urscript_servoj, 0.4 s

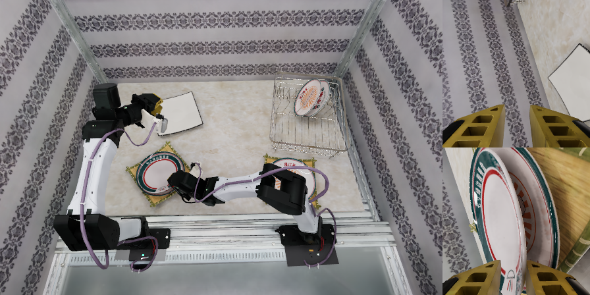R joints 72 117 71 7 14 101, 197 194 62, 46 64 -62, -35 -51 -78, 19. L joints 3 74 77 -35 37 109, 366 207 327, 69 -58 -43, -34 27 -90, 18. Camera -160 5 952, 49 0 -87, -2 -100 -1
servoj([1.2504, 2.0465, 1.2411, 0.1153, 0.2440, 1.7579]) # right
rq_move(204) # right
servoj([0.0507, 1.2875, 1.3403, -0.6055, 0.6425, 1.9060]) # left
rq_move(204) # left

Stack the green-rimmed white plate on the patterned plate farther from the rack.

servoj([1.2810, 1.8576, 1.1024, 0.0556, 0.2661, 1.7782]) # right
rq_move(203) # right
